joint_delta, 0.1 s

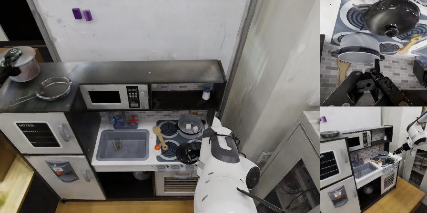R joints -40 20 16 -117 82 149 -120, 658 -229 117, 74 28 -62, -36 93 0, 55. Camera 148 -32 940, 68 -6 -73, -10 -100 -1

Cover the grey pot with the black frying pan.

R504518503510508510489501
